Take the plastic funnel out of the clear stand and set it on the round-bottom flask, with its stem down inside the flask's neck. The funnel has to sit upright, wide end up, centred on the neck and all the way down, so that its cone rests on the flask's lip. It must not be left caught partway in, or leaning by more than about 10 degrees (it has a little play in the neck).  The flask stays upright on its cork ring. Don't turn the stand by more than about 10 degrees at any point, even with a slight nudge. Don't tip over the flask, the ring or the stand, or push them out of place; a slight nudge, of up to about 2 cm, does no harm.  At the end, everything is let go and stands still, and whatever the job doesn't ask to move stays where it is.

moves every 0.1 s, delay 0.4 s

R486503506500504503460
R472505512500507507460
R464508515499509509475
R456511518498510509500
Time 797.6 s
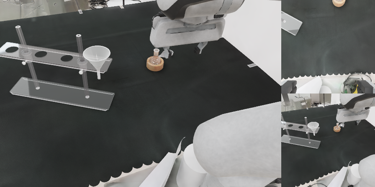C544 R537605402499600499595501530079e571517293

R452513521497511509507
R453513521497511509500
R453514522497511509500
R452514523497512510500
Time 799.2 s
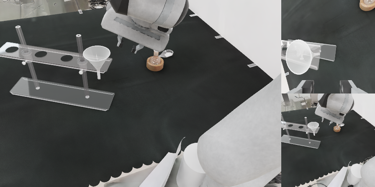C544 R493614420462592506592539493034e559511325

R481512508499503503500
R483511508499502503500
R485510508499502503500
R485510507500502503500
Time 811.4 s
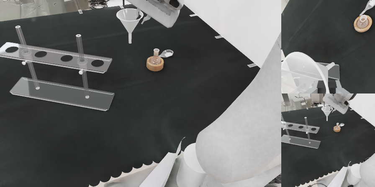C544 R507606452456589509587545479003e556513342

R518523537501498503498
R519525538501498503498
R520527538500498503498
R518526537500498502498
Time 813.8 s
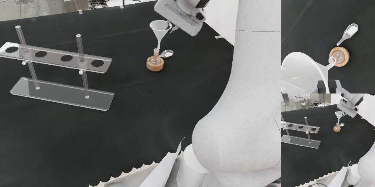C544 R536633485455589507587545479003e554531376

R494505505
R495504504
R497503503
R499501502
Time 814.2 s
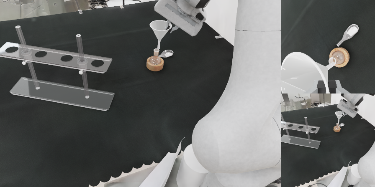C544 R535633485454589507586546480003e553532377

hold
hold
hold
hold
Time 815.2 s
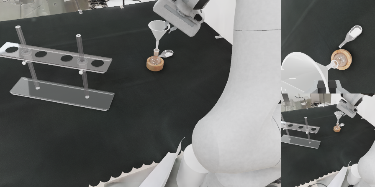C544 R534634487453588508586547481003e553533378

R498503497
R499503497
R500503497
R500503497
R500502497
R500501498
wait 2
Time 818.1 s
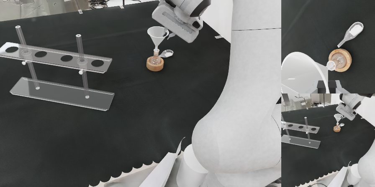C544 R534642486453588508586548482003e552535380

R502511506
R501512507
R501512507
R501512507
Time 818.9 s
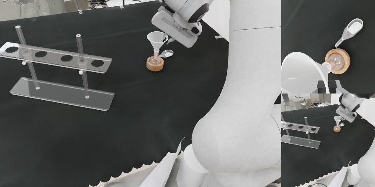C544 R534648485453588508586547482003e552537382

R502501504
R501501504
R501501504
R501501504
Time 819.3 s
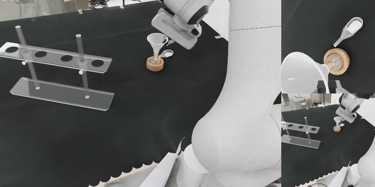C544 R534649485453588508586547482003e552538383

R501501504
R501501504
R500501504
R500501502
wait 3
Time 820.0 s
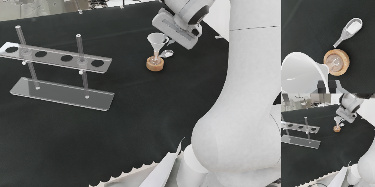C544 R534649486453588508586548481003e553538383

hold
hold
R500500499499500499531
R500500499499500499531
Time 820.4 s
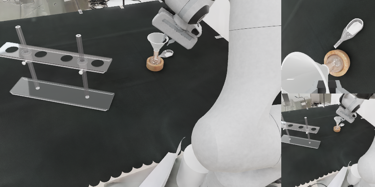C544 R534649486452587508586548481003e553539384

R500500500499501499524
hold
hold
hold
hold
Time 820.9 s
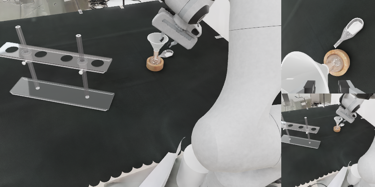C544 R534649486452588507586548482034e553539384

hold
hold
R506488496500500500507
R512477493499500500507
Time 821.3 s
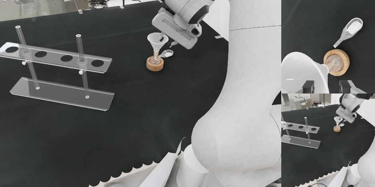C544 R534649486453588507586548481033e553539384

R519458494500500500521
R524442495501500500518
R519450495501500501509
R512466493
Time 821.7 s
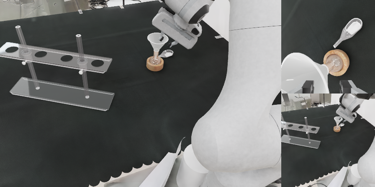C544 R535648486453588507586547480037e553538383

R505484492
R502497491
R501501491
R501501491
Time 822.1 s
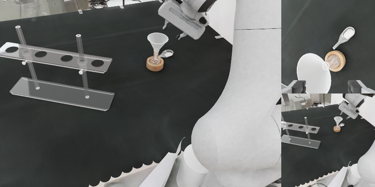C544 R541635487453588508586547481055e555534379

R501499492
R500497494
R500496496
R500496497
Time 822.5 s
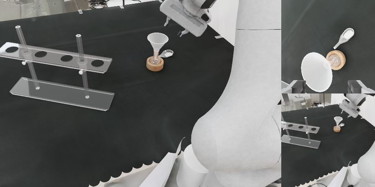C544 R541635486453588507586547480055e556533378

R500497498
hold
hold
hold
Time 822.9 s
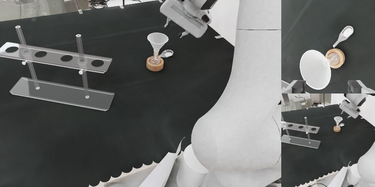C544 R541634485453588507586548480055e556532378

R500502502
R500501502
R500501502
R500501502
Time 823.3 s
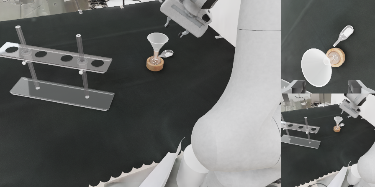C544 R541634484453588507586548480055e556531377

R500501502
R500501502
R500501502
R500501502
R500501502
R500501502
R501501502
R500501502
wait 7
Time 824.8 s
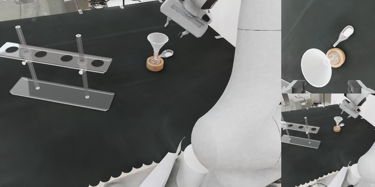C544 R541634485453588507586548481055e556532377

hold
hold
hold
hold
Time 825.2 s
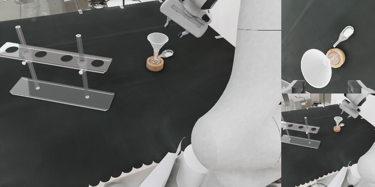C544 R541634485453588507586548481055e556532377

done
